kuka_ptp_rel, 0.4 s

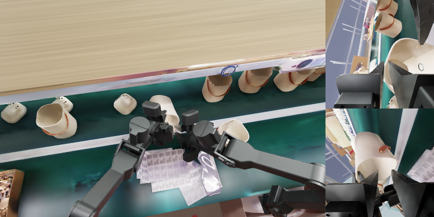R joints 49 87 52 0 8 124, 306 4 148, 64 51 -57, -69 6 -73, 25. L joints -33 86 46 20 7 73, 368 43 185, 72 -62 -33, -45 -4 -89, 6. Camera 55 101 822, 46 -8 -88, -17 -99 0

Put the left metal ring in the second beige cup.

R: PTP_REL {A1 -1.21, A2 -2.01, A3 -0.11, A4 -1.32, A5 -0.45, A6 -0.99}
R: GRIP(25.1)
L: GRIP(0.0)
